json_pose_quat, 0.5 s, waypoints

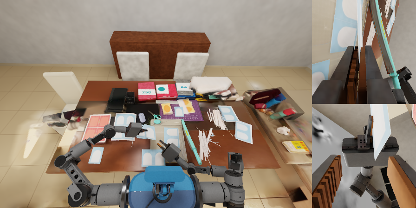R 322 -13 214, 63 75 18, -24 42 -87, 32. L 422 96 219, 19 -86 -48, 19 -45 87, 2. Camera -64 48 1156, 63 -3 -78, -2 -100 3
{"right": {"position": [0.322, -0.013, 0.214], "rotation": [0.765, -0.532, 0.353, -0.086], "gripper": 0.032}, "left": {"position": [0.422, 0.096, 0.219], "rotation": [0.508, 0.850, 0.133, 0.032], "gripper": 0.002}}

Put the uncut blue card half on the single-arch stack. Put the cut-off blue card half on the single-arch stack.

{"right": {"position": [0.274, -0.065, 0.188], "rotation": [0.789, -0.518, 0.306, -0.126], "gripper": 0.033}, "left": {"position": [0.492, 0.156, 0.138], "rotation": [0.483, 0.873, 0.037, 0.059], "gripper": 0.001}}
